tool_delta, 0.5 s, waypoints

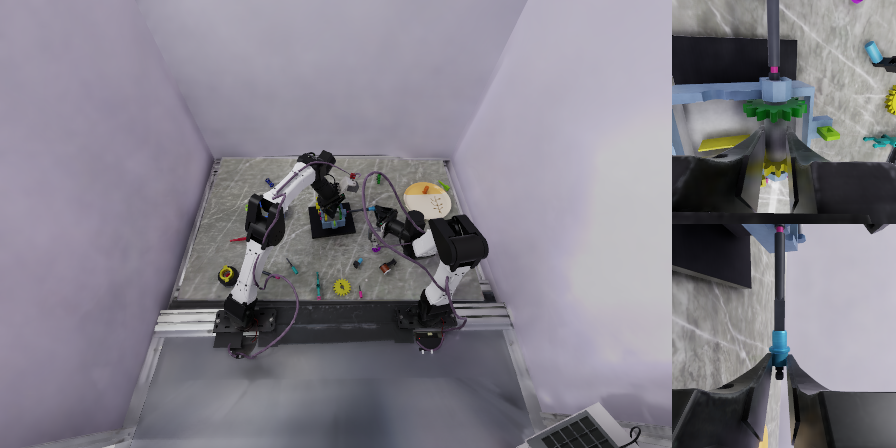R 171 839 588, -76 19 63, -4 -97 25, 16. L 2 837 571, 53 83 -14, 15 -26 -95, 20. Camera 937, 1 85 53, 100 -2 0

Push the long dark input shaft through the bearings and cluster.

R510499508500500500484 L500500500500500500480
